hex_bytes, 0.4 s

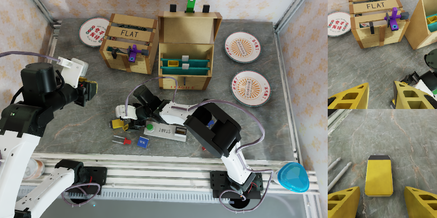R -177 827 223, -81 56 -16, -19 0 98, 56. L -253 594 291, 31 67 67, 92 -4 -38, 30. Camera 844, -1 95 32, 100 1 0

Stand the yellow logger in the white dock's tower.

6FE79583683E7A786672A800800800800800800AD0
